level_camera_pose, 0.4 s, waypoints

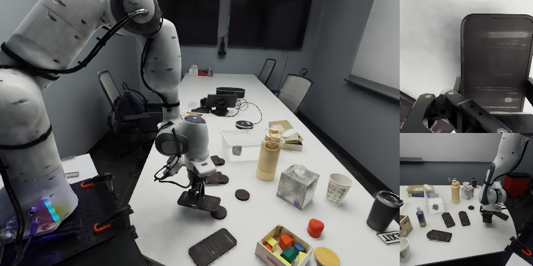R 14 600 643, 7 100 -3, 31 0 95, 77. Camera 653, 1 43 90, 100 -3 0
R504650411507600497531500595077

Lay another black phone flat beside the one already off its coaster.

R494648395503600501478500598037
